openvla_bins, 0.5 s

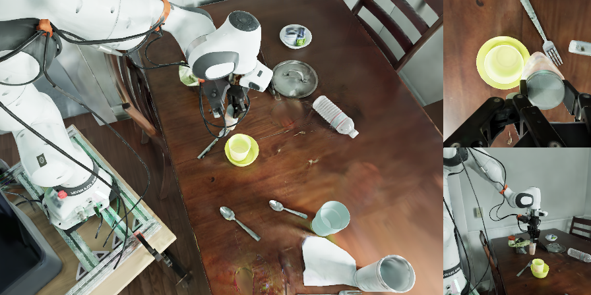R 38 -117 1025, -4 48 88, -34 -83 44, 42. Camera 1088, 0 -44 -90

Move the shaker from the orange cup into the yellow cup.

137 151 122 127 129 129 8
